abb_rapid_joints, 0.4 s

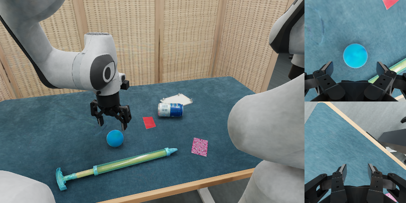R joints -33 -22 -17 -159 -10 137 55, 242 -530 184, -1 0 -100, -62 78 0, 42. L joints -20 5 -5 -147 0 152 -39, 408 58 97, 1 -1 -100, -53 -85 0, 85. Camera -147 54 543, 82 -22 -53, -26 -97 0
T_ROB_R: MoveAbsJ [-33.0,-22.2,-17.2,-158.7,-10.0,137.0,55.1], vmax, fine, tool0;
T_ROB_R: g_MoveTo 41.9;
T_ROB_L: MoveAbsJ [-20.1,4.6,-5.0,-147.2,0.4,152.3,-38.7], vmax, fine, tool0;
T_ROB_L: g_MoveTo 84.9;

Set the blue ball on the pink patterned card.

T_ROB_R: g_MoveTo 42.1;
T_ROB_L: MoveAbsJ [-20.6,12.6,-4.3,-146.2,2.2,159.0,-40.1], vmax, fine, tool0;
T_ROB_L: g_MoveTo 85.0;
